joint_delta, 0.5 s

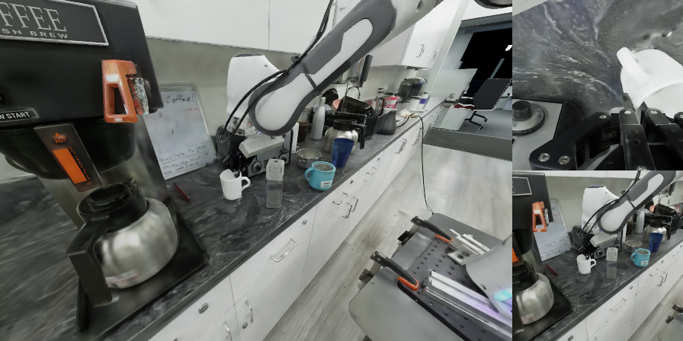R joints 25 28 10 -104 -15 143 33, 585 383 79, 22 4 -98, -18 98 0, 7. Camera 130 583 368, 75 -45 -49, -52 -85 -2

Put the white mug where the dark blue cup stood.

R496481506498510476492493
